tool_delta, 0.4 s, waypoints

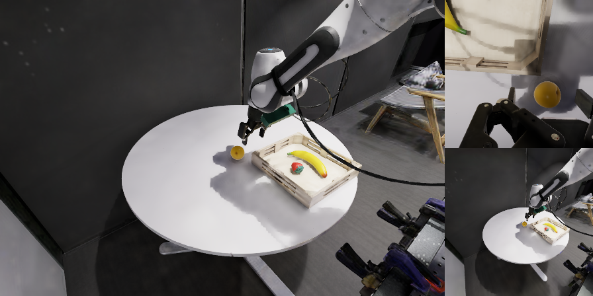R 104 476 726, -9 99 11, -81 0 -59, 84. Camera 588, -2 57 82, 100 4 0

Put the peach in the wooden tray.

R441526522500495499501
